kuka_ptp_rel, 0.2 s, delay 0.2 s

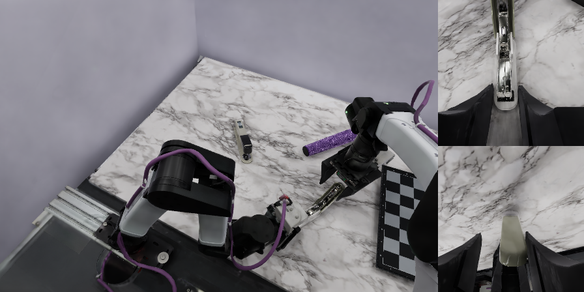R joints 27 126 108 -73 0 58, 348 -94 80, -2 0 -100, -51 -86 1, 54. L joints -68 120 28 76 -34 -8, 236 -37 20, 81 -53 -23, -55 -83 -2, 31. Camera -111 -6 726, 54 29 -79, 47 -88 -1

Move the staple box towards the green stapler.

R: PTP_REL {A1 0.12, A2 0.07, A3 0.10, A4 -0.08, A5 0.00, A6 0.12}
R: GRIP(54.3)
L: PTP_REL {A1 0.17, A2 -0.03, A3 0.03, A4 -0.03, A5 0.14, A6 0.23}
L: GRIP(52.0)
